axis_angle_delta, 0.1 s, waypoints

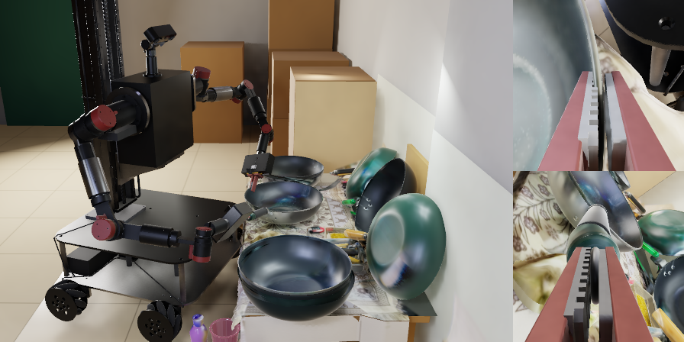R 396 -108 146, 9 96 -25, 62 14 77, 4. L 271 300 80, 1 -68 -73, -91 29 -28, 3. Camera 978 -1620 909, -32 88 -34, 94 34 0

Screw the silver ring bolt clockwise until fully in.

right position: 0.1 0.3 0.4; rotation: -0.26 0.93 -0.25 5.7; gripper: 0.0
left position: 0.2 0.2 0.1; rotation: -0.22 0.08 0.97 0.7; gripper: 0.0
